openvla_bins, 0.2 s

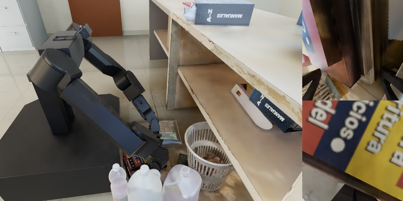R -7 410 1066, -32 63 71, 64 -41 65, 0. L 35 303 1178, 12 99 -11, -17 13 98, 100. Camera 573, 0 -83 -56

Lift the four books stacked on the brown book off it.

127 127 130 128 132 131 0 130 126 130 128 128 128 255
